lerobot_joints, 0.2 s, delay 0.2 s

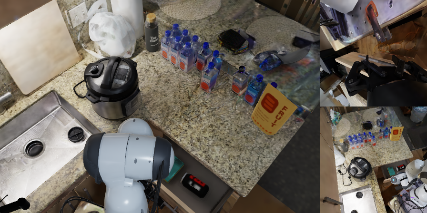R joints 6 8 8 -167 -54 149 93, 226 6 76, -14 -47 -87, 38 79 -49, 87. Camera -153 -152 1422, 53 18 -83, 31 -95 -1
{"j1.pos": 5.8, "j2.pos": 8.1, "j3.pos": 7.9, "j4.pos": -167.2, "j5.pos": -54.2, "j6.pos": 148.8, "j7.pos": 92.5, "grip.pos": 100}

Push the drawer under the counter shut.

{"j1.pos": 5.2, "j2.pos": 12.2, "j3.pos": 4.4, "j4.pos": -162.6, "j5.pos": -62.6, "j6.pos": 150.0, "j7.pos": 97.9, "grip.pos": 100}
